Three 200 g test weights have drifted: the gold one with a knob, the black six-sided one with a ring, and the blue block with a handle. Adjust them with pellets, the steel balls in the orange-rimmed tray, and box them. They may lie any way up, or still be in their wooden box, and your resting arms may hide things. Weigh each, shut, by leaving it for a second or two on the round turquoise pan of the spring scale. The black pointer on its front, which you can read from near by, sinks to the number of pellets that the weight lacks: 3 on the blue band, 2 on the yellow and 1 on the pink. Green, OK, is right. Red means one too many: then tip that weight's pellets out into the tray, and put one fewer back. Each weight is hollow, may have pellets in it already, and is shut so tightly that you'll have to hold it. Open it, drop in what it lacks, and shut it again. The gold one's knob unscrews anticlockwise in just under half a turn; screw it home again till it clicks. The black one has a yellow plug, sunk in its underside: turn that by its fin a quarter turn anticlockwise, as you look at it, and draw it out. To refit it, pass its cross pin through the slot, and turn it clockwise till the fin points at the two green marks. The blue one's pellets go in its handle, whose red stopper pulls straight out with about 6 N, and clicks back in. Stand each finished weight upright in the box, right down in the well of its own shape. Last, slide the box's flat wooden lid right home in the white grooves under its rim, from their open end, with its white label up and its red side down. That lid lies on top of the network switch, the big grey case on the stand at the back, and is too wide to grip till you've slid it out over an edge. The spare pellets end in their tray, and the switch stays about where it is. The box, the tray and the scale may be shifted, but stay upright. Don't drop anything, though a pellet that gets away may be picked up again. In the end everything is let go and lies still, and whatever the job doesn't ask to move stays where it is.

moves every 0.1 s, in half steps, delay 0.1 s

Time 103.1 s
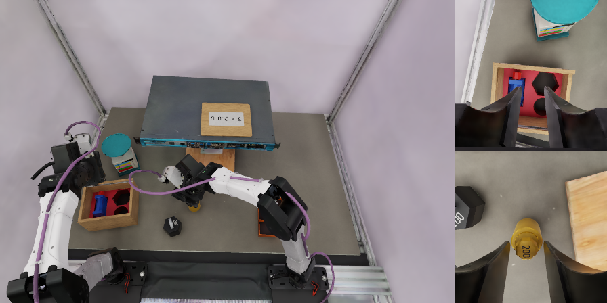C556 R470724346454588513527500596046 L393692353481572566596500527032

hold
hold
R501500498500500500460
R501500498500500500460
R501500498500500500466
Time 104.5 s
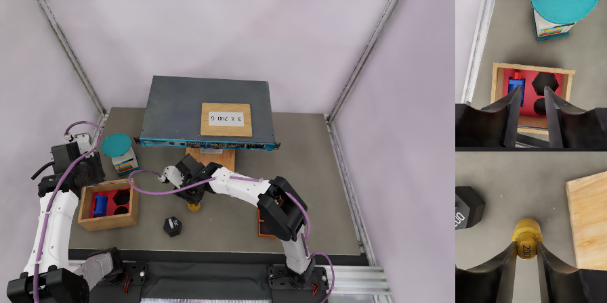C556 R470724346454588513527500596026 L393692353481572566596501527036

R543444492493506512490 L617462450537562491529
R565442490488510521490 L638446449546576487500
R587442480486516533490 L649442450549582486500
R600448473483522539490 L652450452544586486500
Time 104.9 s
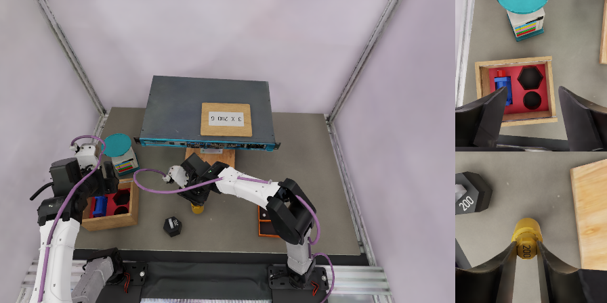C556 R476720343453587510528504596026 L406688345499560580600496504070

R572426457489528537490 L653456450543586485500
R537398445492530535490 L649452450543588485500
R491364458490538535490 L644448447545586484500
R472354464481542535490 L643448444545586484500
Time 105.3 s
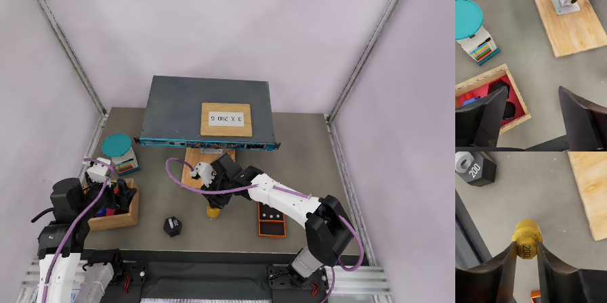C556 R491709337443581514541513590026 L425682338534541585594493466070

R477358480464548537490 L647448444550584484500
R484352500454550541490 L650446448554580482500
R481352517452548549490 L637450475554568482500
R476352530452544553490 L622452503550552480500
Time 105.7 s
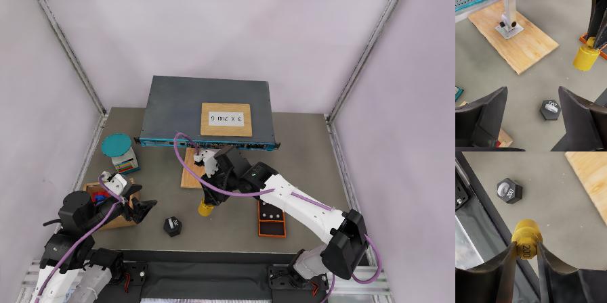C556 R488690333434573517555532578026 L447679330569522568570499429070

R459382537458536547490 L594454532546532480500
R441410536461526542490 L581456540543520480500
R425444532464520532490 L553456527535512483500
R419466535465518526490 L529450514528506486500
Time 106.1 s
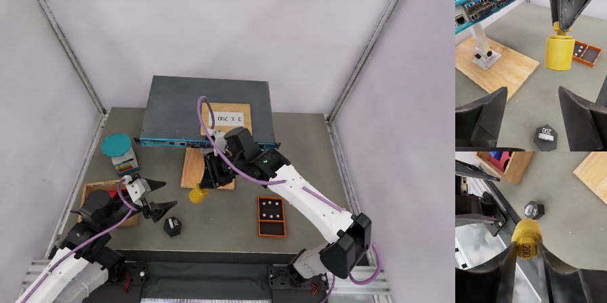C556 R484674338424563518559555559026 L462680333583510556555507417070

R437470531477514521490 L510446506523502488500
R454462525491510520490 L507458499517502491500
R469456515500504521490 L505468496513502493500
R473456512504500518490 L505474496510502494500
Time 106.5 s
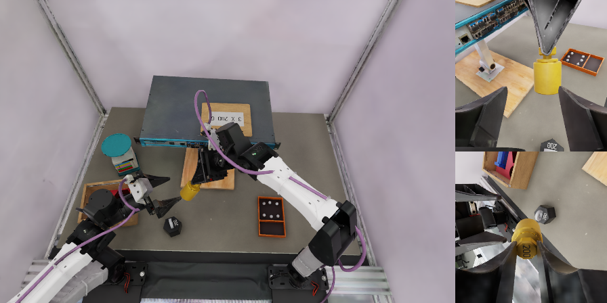C556 R479676341425564515563564545026 L464676335583502555555511417070

R474456513506498517490 L505482496506502497500
R475458511506498517490 L505492496
R478464511507498516490 L502496497
R483480509506498510490
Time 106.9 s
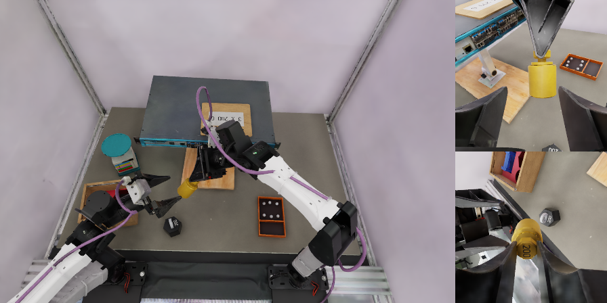C556 R477672342422560516560566545026 L465674334584498554554513417070

R490492506
R495498504
hold
R500506500
